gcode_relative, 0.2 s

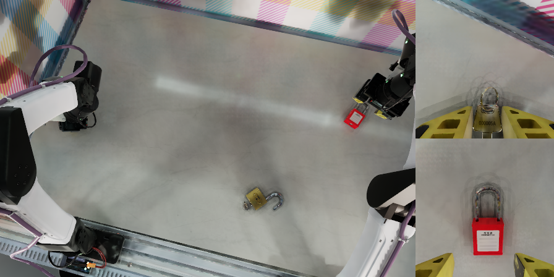R 517 -350 78, 11 -5 -99, -42 -91 0, 46. L 299 473 15, -14 64 -76, 91 38 16, 21. Camera 142 16 748, 26 6 -96, 23 -97 1

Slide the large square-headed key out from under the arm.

T1 G91 G1 X0.0 Y0.0 Z0.0 A0.0 B0.0 C0.0 S45.8
T2 G91 G1 X0.0 Y0.0 Z0.0 A0.3 B0.1 C0.0 S34.2
